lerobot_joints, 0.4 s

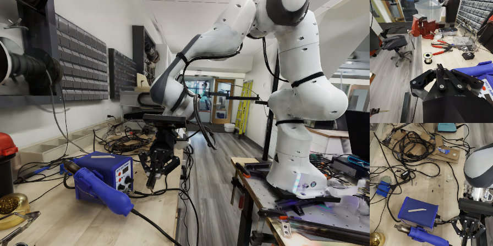R joints 15 17 -10 -133 85 121 35, 504 218 129, 10 84 -53, 99 -13 -1, 4. Camera 417 566 361, 2 -98 -19, -100 -3 5
{"j1.pos": 14.9, "j2.pos": 17.4, "j3.pos": -10.4, "j4.pos": -133.3, "j5.pos": 84.7, "j6.pos": 120.7, "j7.pos": 34.7, "grip.pos": 5}

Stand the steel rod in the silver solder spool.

{"j1.pos": 15.3, "j2.pos": 20.3, "j3.pos": -6.4, "j4.pos": -133.1, "j5.pos": 92.2, "j6.pos": 114.6, "j7.pos": 28.3, "grip.pos": 0}
